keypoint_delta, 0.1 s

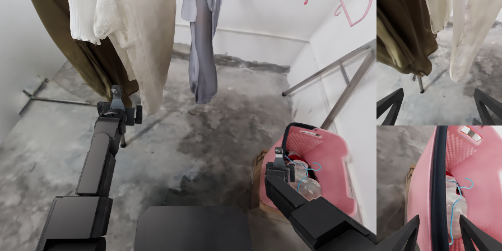R 425 749 215, 58 68 44, 81 -52 -26, 55. L -241 517 384, -8 53 84, 99 16 -1, 99. Base. Camera 1306, 0 86 50, 100 0 0

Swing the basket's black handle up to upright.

R503506497506499496498503499 L500500500 B500500500
